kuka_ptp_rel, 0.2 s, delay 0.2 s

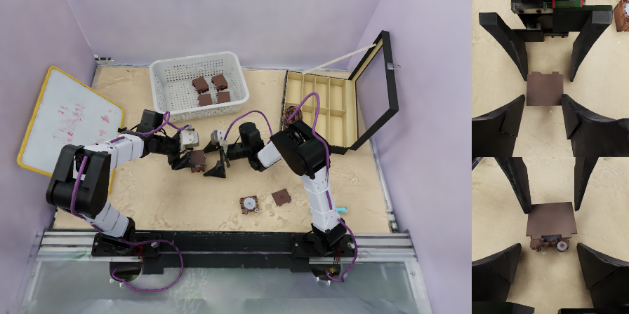R joints 36 129 55 52 -59 -20, 289 77 21, -12 97 -20, 99 12 0, 87. L joints -14 90 44 -12 48 54, 286 119 67, 13 -81 -57, -99 -14 -3, 56. Camera -186 12 975, 46 -4 -89, 0 -100 4

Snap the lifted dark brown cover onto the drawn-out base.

R: PTP_REL {A1 0.08, A2 -0.16, A3 0.16, A4 -0.51, A5 0.18, A6 0.06}
L: PTP_REL {A1 -0.02, A2 1.57, A3 0.19, A4 -0.44, A5 -0.28, A6 0.13}
L: GRIP(15.1)
